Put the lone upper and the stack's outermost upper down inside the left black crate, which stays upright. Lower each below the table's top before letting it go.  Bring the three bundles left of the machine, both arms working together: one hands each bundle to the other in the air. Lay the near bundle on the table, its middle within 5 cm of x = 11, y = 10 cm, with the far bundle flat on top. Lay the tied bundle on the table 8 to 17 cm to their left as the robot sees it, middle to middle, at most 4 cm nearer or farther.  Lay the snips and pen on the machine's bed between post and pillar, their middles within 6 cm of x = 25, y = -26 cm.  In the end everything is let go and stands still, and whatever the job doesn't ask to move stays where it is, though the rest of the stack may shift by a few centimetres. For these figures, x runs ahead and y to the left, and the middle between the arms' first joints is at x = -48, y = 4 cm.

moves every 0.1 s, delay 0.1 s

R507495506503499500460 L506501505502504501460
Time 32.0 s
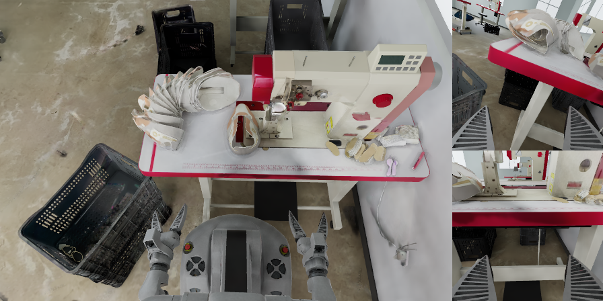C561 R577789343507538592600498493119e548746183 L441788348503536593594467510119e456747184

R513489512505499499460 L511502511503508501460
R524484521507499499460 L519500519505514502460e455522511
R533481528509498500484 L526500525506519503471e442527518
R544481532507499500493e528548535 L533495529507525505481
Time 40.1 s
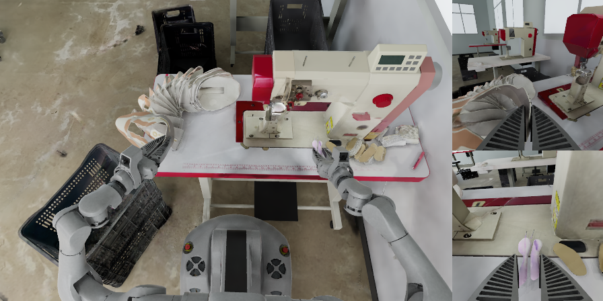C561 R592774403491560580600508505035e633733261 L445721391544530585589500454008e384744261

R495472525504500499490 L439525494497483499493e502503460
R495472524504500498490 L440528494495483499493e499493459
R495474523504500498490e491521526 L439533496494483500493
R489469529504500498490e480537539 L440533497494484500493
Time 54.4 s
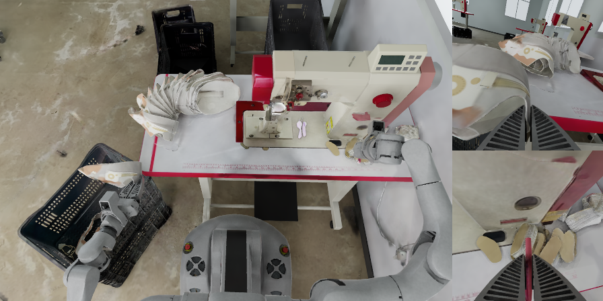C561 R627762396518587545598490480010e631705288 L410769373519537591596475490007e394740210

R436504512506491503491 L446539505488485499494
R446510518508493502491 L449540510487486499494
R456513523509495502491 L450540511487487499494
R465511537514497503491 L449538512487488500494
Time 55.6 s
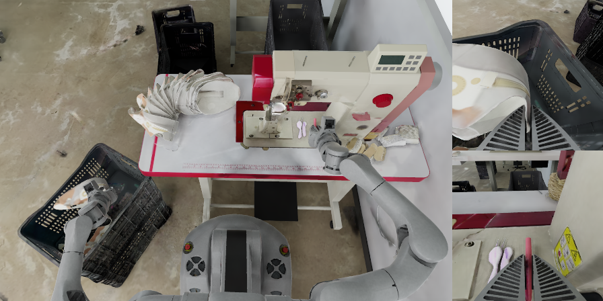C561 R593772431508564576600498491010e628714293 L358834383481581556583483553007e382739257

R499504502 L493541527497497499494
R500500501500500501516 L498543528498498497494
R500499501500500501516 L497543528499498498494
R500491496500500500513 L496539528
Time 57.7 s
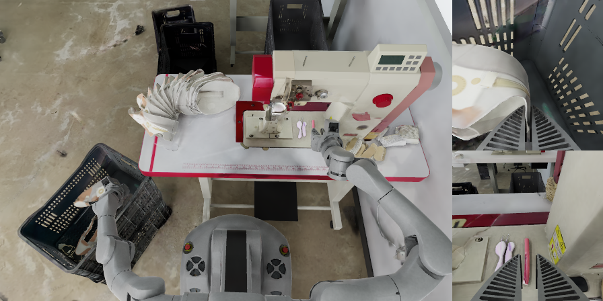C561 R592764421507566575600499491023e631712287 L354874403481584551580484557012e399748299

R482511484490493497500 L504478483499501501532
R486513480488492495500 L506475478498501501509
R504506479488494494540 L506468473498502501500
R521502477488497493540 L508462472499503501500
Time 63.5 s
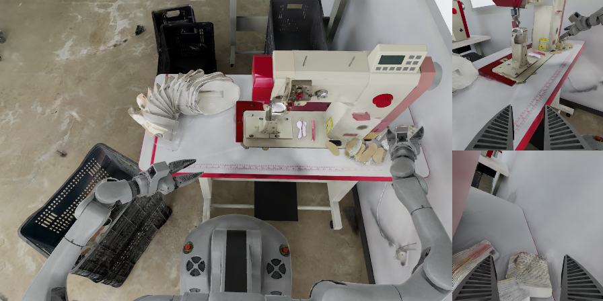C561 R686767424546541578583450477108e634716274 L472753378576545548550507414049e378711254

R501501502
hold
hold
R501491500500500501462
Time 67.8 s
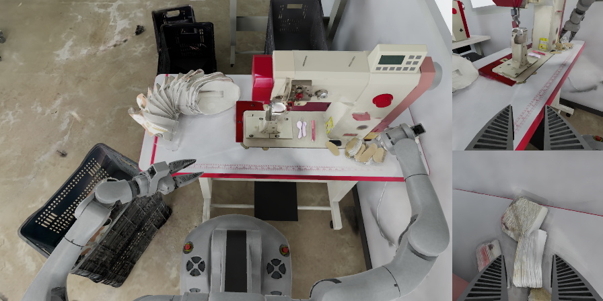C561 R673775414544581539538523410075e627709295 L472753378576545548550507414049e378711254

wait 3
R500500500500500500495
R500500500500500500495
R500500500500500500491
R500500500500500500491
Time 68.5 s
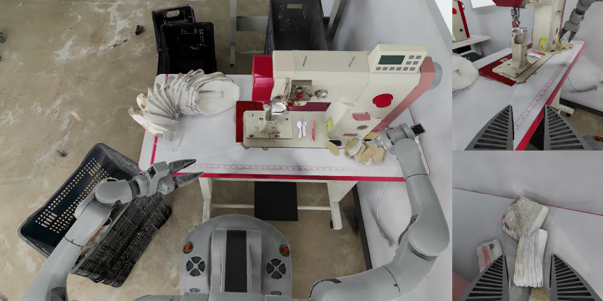C561 R673775415543581540538523411067e627709295 L472753378576545548550507414049e378711254

R500500500500500500491
R500500500500500500491
R500500500500500500491
R500500500500500500491
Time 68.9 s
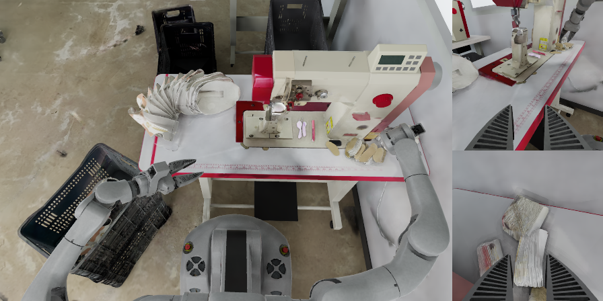C561 R673775415543581540538523411051e627709295 L472753378576545548550507414049e378711254

R500500500500500500491
R500500500500500500491
R500500500500500500491
R500500500500500500491
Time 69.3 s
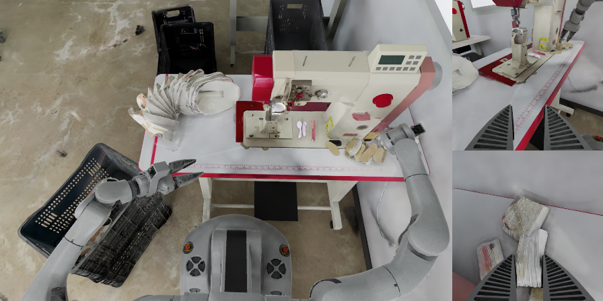C561 R673775415543581540538523411042e627709295 L472753378576545548550507414049e378711254

R500500500500500500495
R500500500500500500495
R500500500500500500495
R500500500500500500505
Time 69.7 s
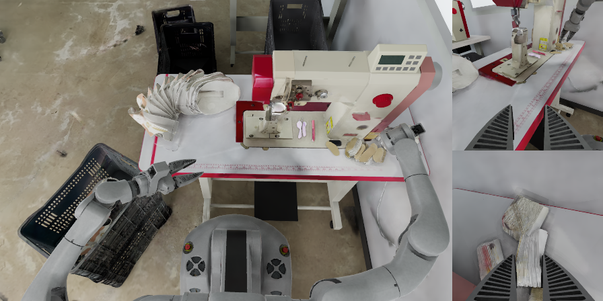C561 R673775415543581540538523411041e627709295 L472753378576545548550507414049e378711254

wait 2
R501490498
R502480497
R501471493501499500500
R499469490500498500500
R496476491499493500500
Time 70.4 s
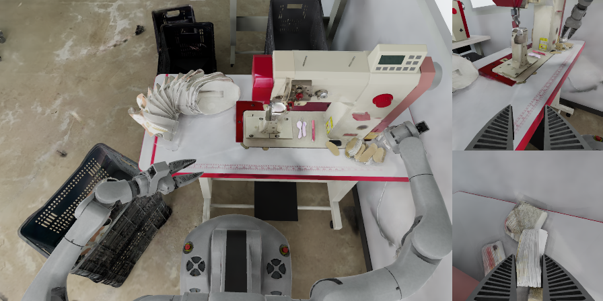C561 R673769411542582539540521411041e628706293 L472753378576545548550507414049e378711254

R494478498499488499500 Le500509501
R490491491496481498500 Le500510501
R487495485494477497500e505490487 L499494501
R478493479492475497500e504487487
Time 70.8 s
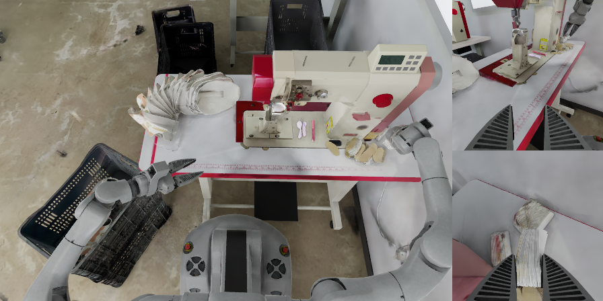C561 R668765408534583543559517421041e630702289 L472753379576544548550508414049e378713254

R470482480493474497500 L501504498
R461484477492473496500 L506503497503502499533
R454488473491473495500 L511501497507504498533e500524496
R445486478494473495500 L524498503510508498516e501517510
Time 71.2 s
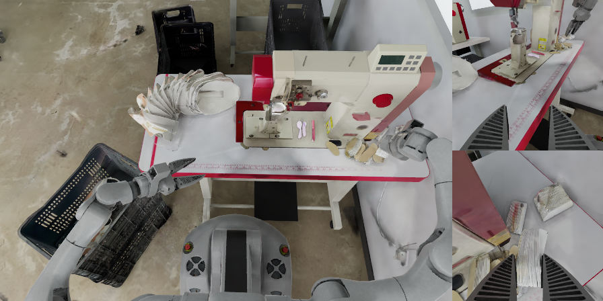C561 R650761397520588542588503452041e631697285 L474756377577543547548510413079e378714256

R440485484496473495500 L534490511513511498500
R437490490498473495500 L529489513510510501500
R436494494499473495500 L521490513507507503500
R434499496500473496500e498492502 L516492511505505502500e503489522
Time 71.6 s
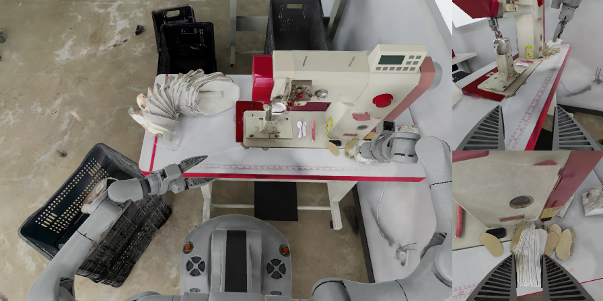C561 R628757393510589544599497484041e631695284 L485755380583537542537519409081e379714263

R434502498501473496500e498492504 L512493508504504502500e502496517
R434500500502473496500 L510483511506504501500
R433501500502473497500 L510488509505504502500
R434506497501472497500 L510487511505504502500e500509515
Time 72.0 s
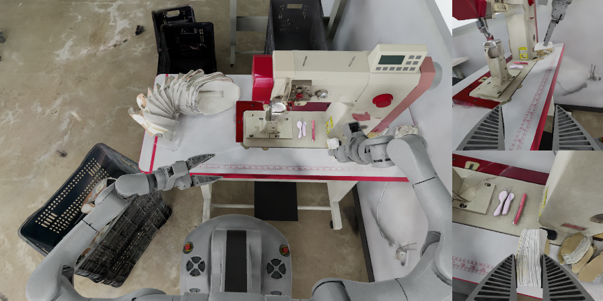C561 R600757393496588547597492523041e630693286 L491757381585538537531522407081e380710271

R434507497502471497500 L513483511506505502500e499528515
R435507495502471498500 L521481513507507502500
R435504495502471499500 L526485514506508502500
R438502494503470499500 L532481518508510504500e514535542
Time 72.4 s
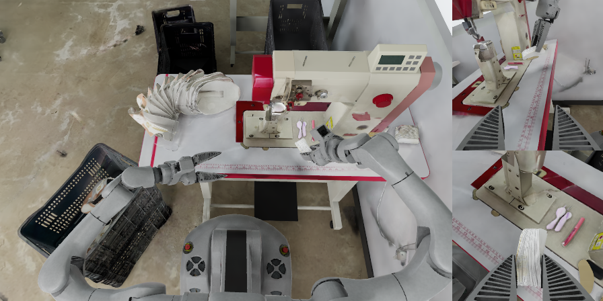C561 R572758392478587544576487564041e628692291 L498757385586541531520529406081e382720282

R439501494504470499500 L536483519509512505500e520529549
R442500492504471499500 L541482518508514505500
R444500491504471499500 L540481519508514507500
R453500491503474499500 L532479515507511505500
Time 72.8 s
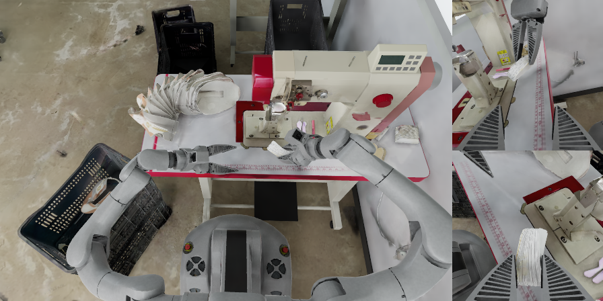C561 R548758390462585536543482589041e625691296 L513756390586548519499538408081e390728298

R461500491503478500500 L524481510505509503500
R473500495503484500500e495506510 L513489505503505502500
R481501497502489500500e495507509 L507491503
R491504498500495500500 L503497501
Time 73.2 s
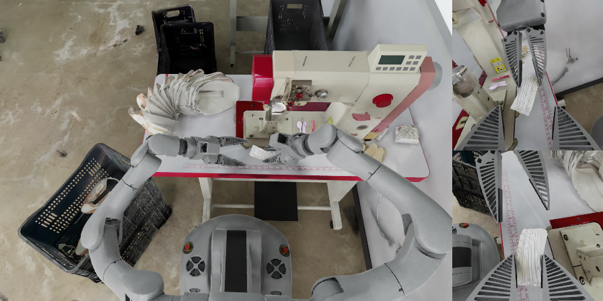C561 R536758388454585528520479596041e623690300 L518751393586549515491542410081e396727308

R497501500 L502499500e499493502
R499499502 Le499493501
R499499502 L500496501
R500499502 L501498500
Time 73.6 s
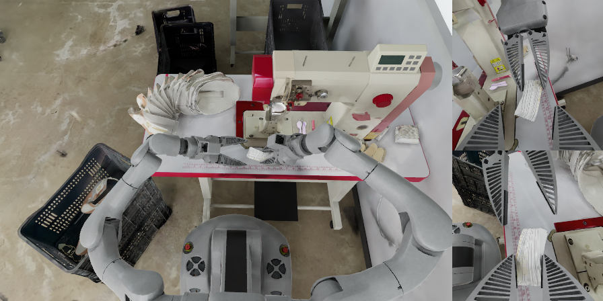C561 R536758388454585527519480596041e623691301 L519752393586550515491543410081e396726308

hold
hold
hold
hold
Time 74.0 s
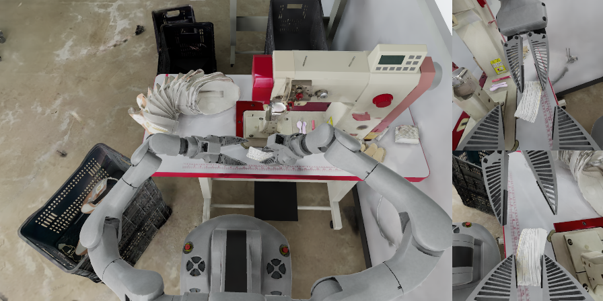C561 R536758388454585527519479596041e623691301 L519751393586549514490543410081e396726309

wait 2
L507504501500501501500
L513507502500503501500
L519509504500505502500
L522510505500505503500
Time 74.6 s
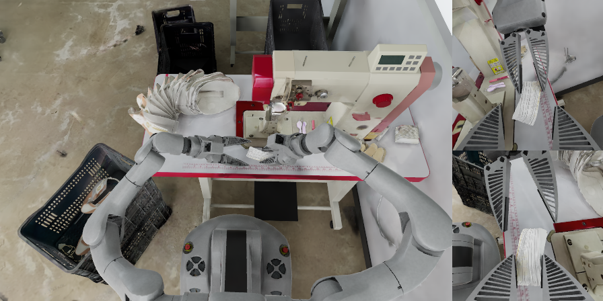C561 R536758388454585527519479596041e623691301 L523755394585551511486542410081e399726312

L520506504501505502500
L516504503501504501500e510491513
L508502501501502501460e504491506
L501495503502500500460
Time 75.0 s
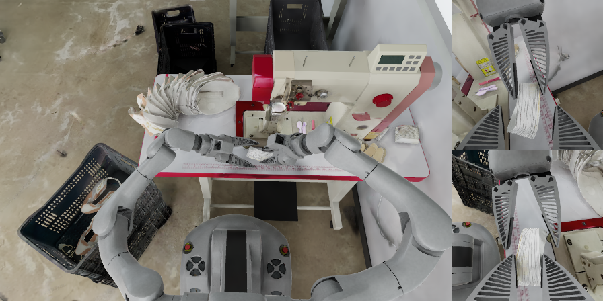C561 R536758388454585527519479596041e623691301 L529758394584553506481541411070e404725317

L500498501501500500460
L500499500500500500460
L500499500500500500460
L500499500500500500460
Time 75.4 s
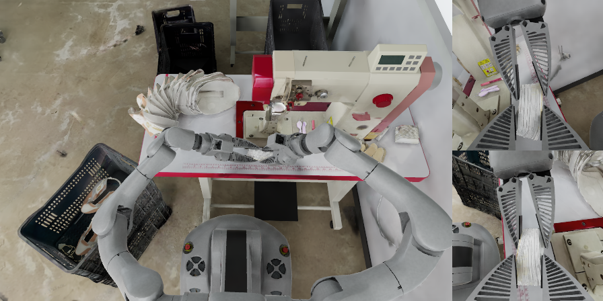C561 R536758388454585528519479596040e623691301 L529757394584553507481542411041e404724318

hold
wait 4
R500500499500500500533
R500500499500500500533
R500501500500500500518
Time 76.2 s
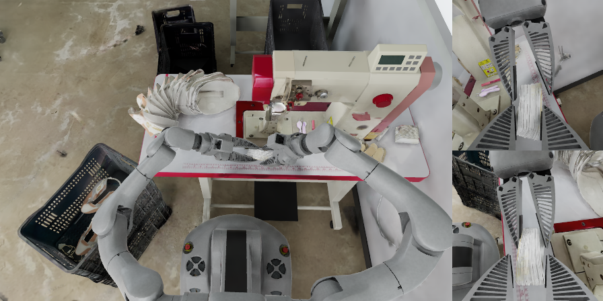C561 R536758388454584528519479596062e623691300 L529757395584553507481542411040e404724318

R500500500
hold
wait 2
R504492497 L493497499
R509484495 L486493498
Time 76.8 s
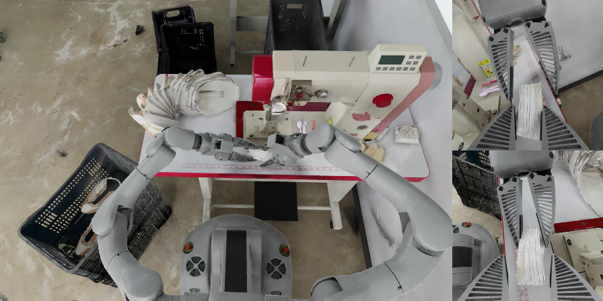C561 R536757388454584527518479596071e623691300 L529757394584553507481542411040e404724317

R518479498500502499479 L485494501498495499490
R524479500500505499479 L489499503497491498490
R535489509500511498492 L487508504493486497490
R544500515499516497500 L485511505491482497490e483501479
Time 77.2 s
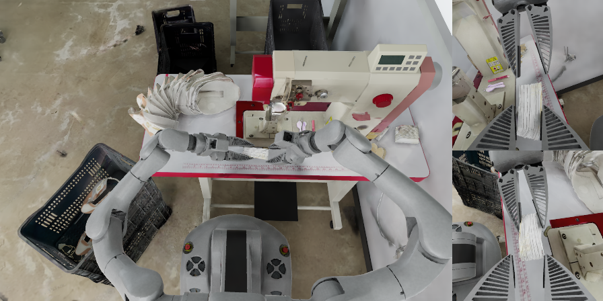C561 R545751387457585530525480595048e625690297 L524754396585551515493538408040e399724312

R554506519499520497500 L481515505488479498490e483501478
R560507521499523497500e506511494 L477515506487476498490
R563507518499523497500e506513494 L475518505486475498490
R566514514499523497500 L475521502485476499490
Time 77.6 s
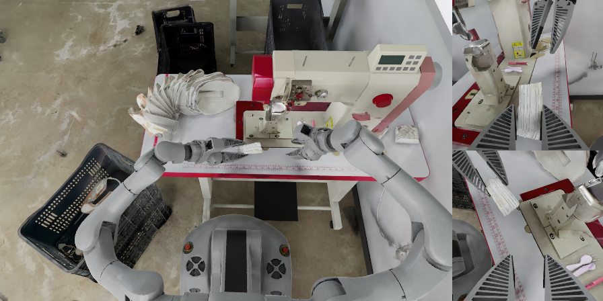C561 R565752393470587539548479585049e627691294 L517757400580550532522524406040e393725306

R567511513500522498500 L473520501486476500490
R565508511500522498500 L472519499487477500490
R565508509501522499500 L473518496488481500490
R565508507501521499500 L475516494490484500490
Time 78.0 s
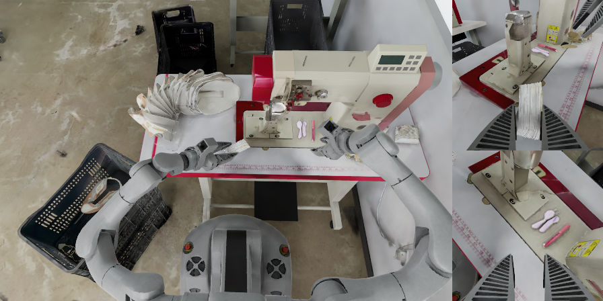C561 R595756399488587547573475563049e629696290 L502763402565558549557505418040e392731301

R567507505502521499500 L480513494492487500490
R566506504502521499500 L486514493493491500490e498500496
R567507502502521499500 L495519497496496500490e491488493
R567506501503520499500 L493520508500497501490
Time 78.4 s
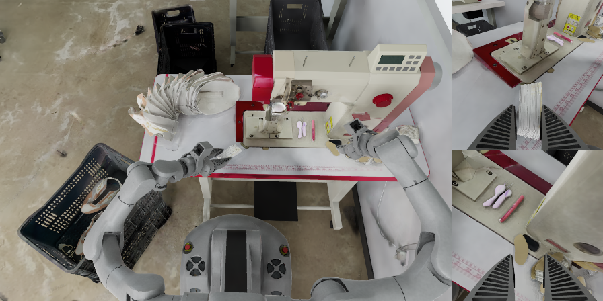C561 R618758401503586552587472541049e631699287 L497768399559563551567498426040e394736301

R567505501505520500500 L498519505
R567504502505520500500 L500517501e493491493
R566504509507519500500 L500509501e492485494
R563503515509518500500 L497499503
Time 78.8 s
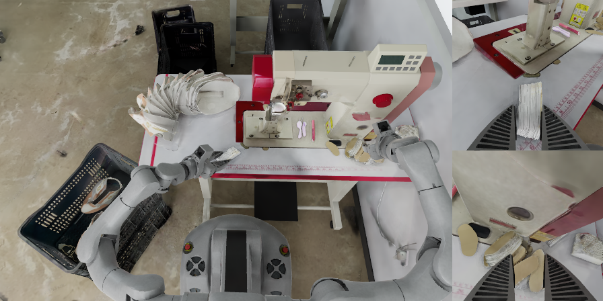C561 R646759402519581555594469513049e632703284 L497776400558563552568498427040e392733299

R562506519510518500500 L498497502501499500529
R561507522512517499500 L500499501501499499529
R561509522514517499500 L497489497500500499526e493482496
R560512520516516499500 L493481494500500500505e490474495
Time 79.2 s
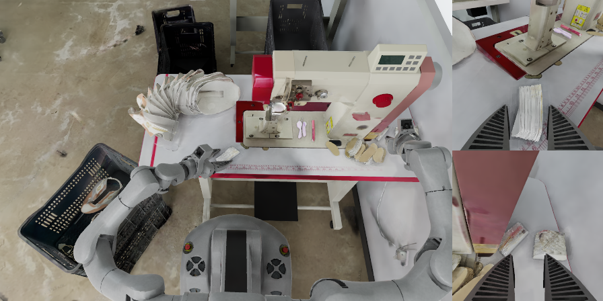C561 R671759410535571561593468484049e633707282 L496775400558563552568498427064e390730298

R554513513516514499500 L486466497
R547513507515512499500 L486462492
R535510503511509499500 L487471492
R524508501508506500500 L489479494e492476490
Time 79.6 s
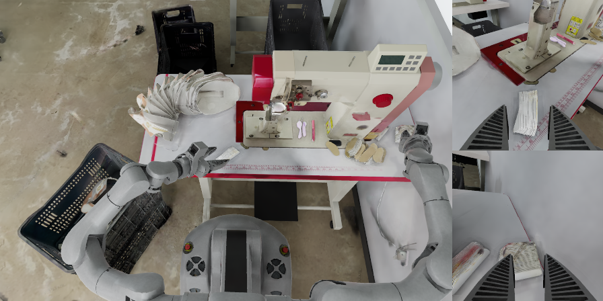C561 R691763416549555568587472460049e633713278 L492763396558562552568498427066e386722295

R512504500504503500500 L494489496e495481493
R505504498 L495492502
R502502499
R501502499
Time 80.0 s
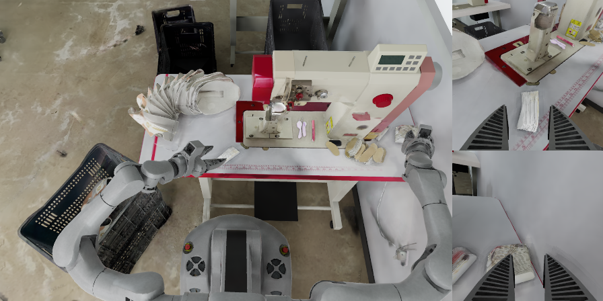C561 R696764417551552568586473456049e634715277 L490759395557563553568499427067e385716293

R501502499
hold
hold
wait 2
R500501509500500500460
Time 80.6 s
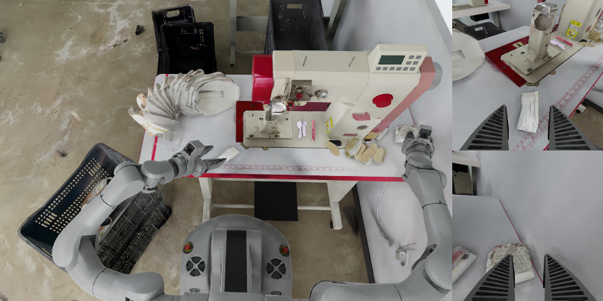C561 R696764417551552568586473456049e633715279 L490759395557563553568499427067e385716293

R500503518500500500460
R497504533500499501471
R496506542
R495507543
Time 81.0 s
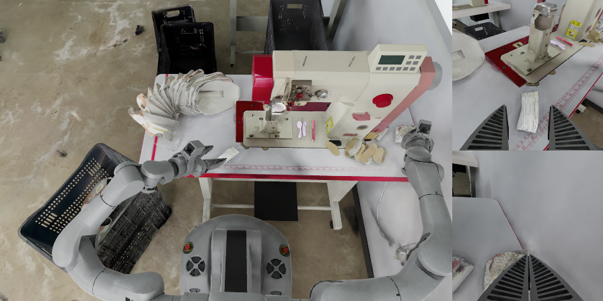C561 R698765425552552568585474455000e631715286 L490759395557563553568499427067e385716293

R494508540500500500500
R494512528
R493515519
R495516512
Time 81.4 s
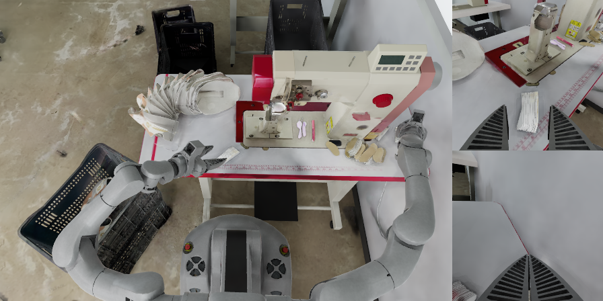C561 R698769437552552567585474454000e623716301 L490759395557563553568499427067e385716293

R496515509
R493508500500496498500
R491502493500494496500
R495498487500493494500
